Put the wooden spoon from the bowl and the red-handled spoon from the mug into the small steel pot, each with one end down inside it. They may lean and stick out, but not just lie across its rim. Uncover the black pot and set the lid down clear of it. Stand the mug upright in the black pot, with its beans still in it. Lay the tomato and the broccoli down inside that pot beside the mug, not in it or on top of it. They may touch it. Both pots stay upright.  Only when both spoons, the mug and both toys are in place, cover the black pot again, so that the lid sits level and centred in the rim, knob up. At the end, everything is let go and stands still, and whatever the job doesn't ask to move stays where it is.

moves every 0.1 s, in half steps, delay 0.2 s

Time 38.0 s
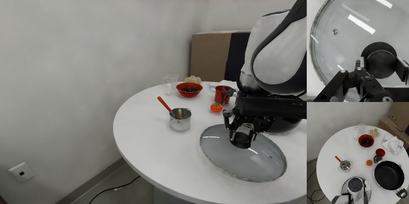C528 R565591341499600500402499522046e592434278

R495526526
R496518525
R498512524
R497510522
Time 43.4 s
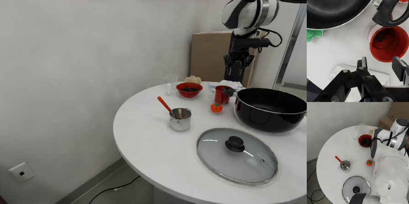C528 R602567436499600503402498522042e596466319

R504538505
R501526504
R500510503
hold
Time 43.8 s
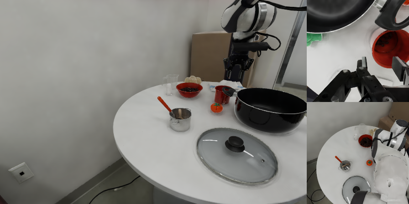C528 R603573436499600500402499522042e597469321

R499492498
R500492497
R501494494
R502496493
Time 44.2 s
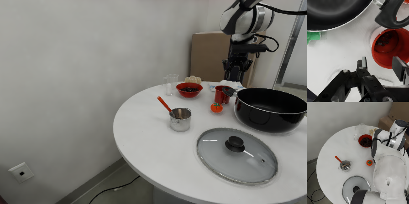C528 R602573437499600500402499522042e596471322

R502498493
R502498493
R502498493
R502498493
R501498492
R500498493
R501498494
R501498494
hold
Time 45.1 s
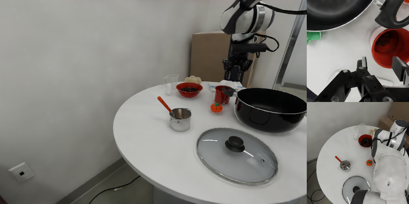C528 R603573436499600500402499522042e596471322

hold
hold
hold
hold
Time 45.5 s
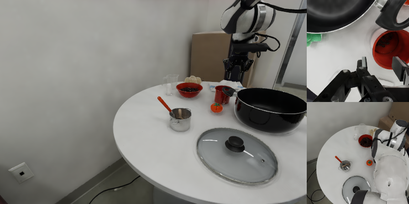C528 R603573436499600499403499522042e597470321

R497500502
R498500504
hold
hold
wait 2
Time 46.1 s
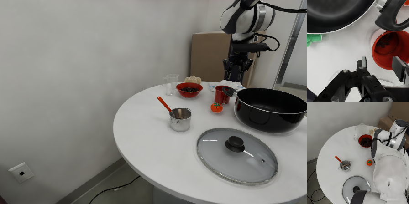C528 R602573435500600499402500522042e596470321

R502522503
R502544503
R502572503
R502596506
R502598509
R501592512
R502572513
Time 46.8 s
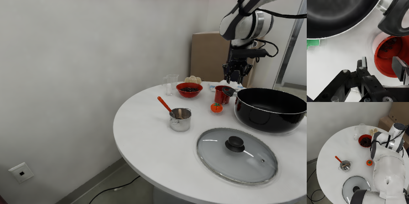C528 R603580434500600499402501522042e596472322

R501556514
R500542517
R500536517
R500526517
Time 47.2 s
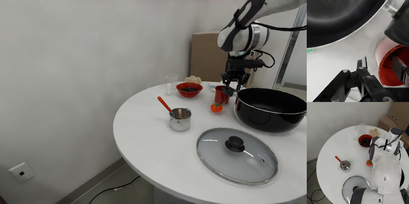C528 R603591433502600498402502522042e595476325

R500522517
R499516518
R499516518
R499516518504500505460
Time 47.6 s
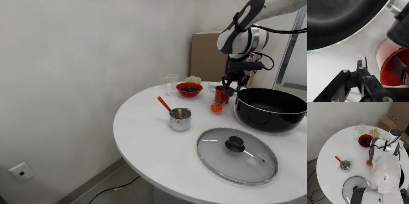C528 R603592433502600498402502522042e595477325

R499516518504500505460
R500514517504500505460
R501510514502500503469
R500506510501498502478
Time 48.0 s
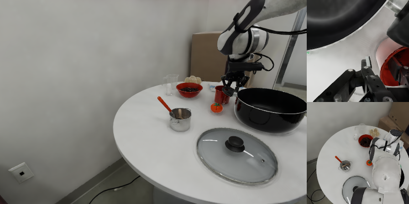C528 R603593434501600499403501522026e596478325

R498502507501498502487
R499504498500498500491
R498502497500498500491
R499502496499498498491
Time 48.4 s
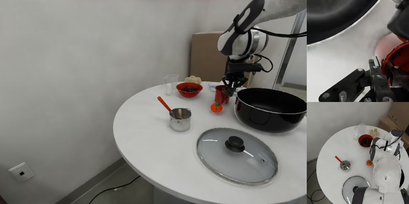C528 R603594436500600501403500523008e596480326

R499502496
R499502496
R499502496
R499502496
R499502496
R499502496
R499502496
R489498518
R477494540
R472470556
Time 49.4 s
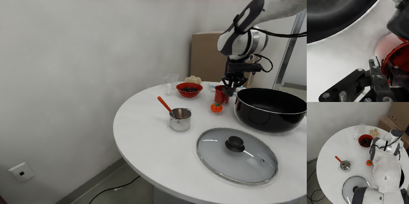C528 R603594436500600501403500522008e596480326

R469446565
R479390553
R493342538
R512306513499506498491
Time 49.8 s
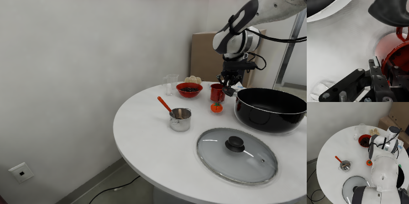C528 R597591442499600500402499520008e596485328

R523286490499506498491
R540306443498508497491
R552334402496508498491
R567392345493506498491
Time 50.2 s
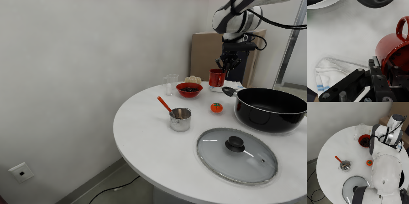C528 R597565446499600502402498519008e596478325

R576436301493504498491
R579466274
R579494244493502500491
R571554227487502502491
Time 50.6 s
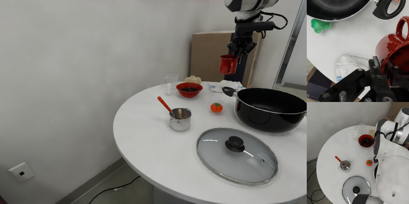C528 R607548435501600506402500521008e599459313

R564610221481502504491
R542674259482500503491
R525696316488498501491
R508670394
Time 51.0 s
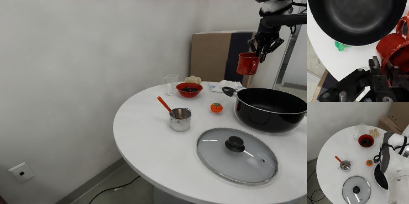C528 R617551411500600503403500523008e602444299

R497642450
R495604486
R497582502505500504491
R499556508505502504491
